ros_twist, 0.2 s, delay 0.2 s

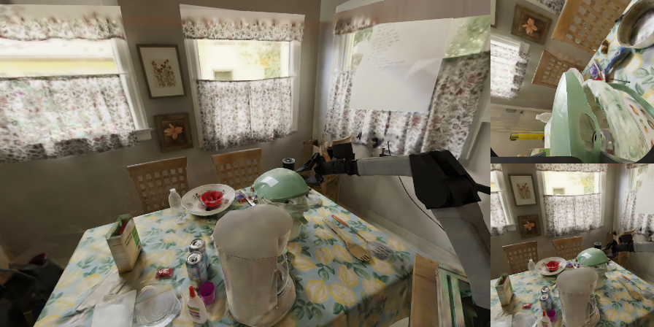R 567 -262 284, 94 -6 -32, -32 -33 -88, 62. Camera 235 469 662, 63 -69 -36, -75 -65 -7

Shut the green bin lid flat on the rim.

twist: {linear: {x: 0.000, y: -0.022, z: -0.092}, angular: {x: 0.33, y: 0.11, z: 0.04}}
gripper: {position: 0.073}
